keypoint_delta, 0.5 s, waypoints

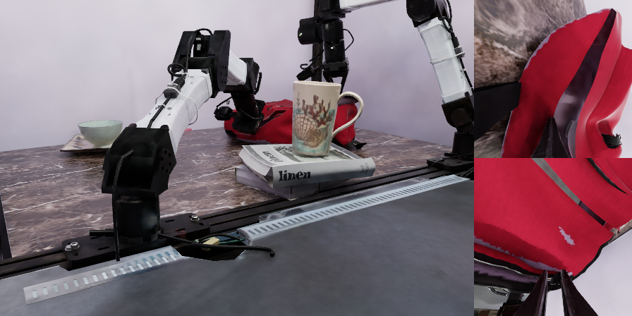R 291 122 1227, 15 99 6, 29 -10 95, 21. L 49 234 1223, 20 68 71, 36 -72 59, 0. Camera 269, 0 25 97, 100 1 0

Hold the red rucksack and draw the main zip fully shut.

R502498500501499507497501494 L500510499499504498498503498
